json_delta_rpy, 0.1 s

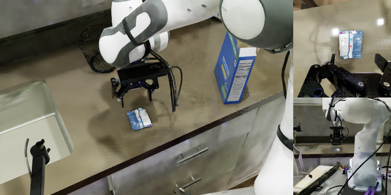R 420 275 64, -21 -3 -98, -14 99 0, 88. Camera -243 352 824, 66 -11 -74, -16 -99 0

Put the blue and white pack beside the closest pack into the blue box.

{"arm": {"position": {"x": 0.4, "y": 0.7, "z": -0.7}, "rotation": {"roll": 0.2, "pitch": 0.2, "yaw": 0.3}, "grip": 0.99}}
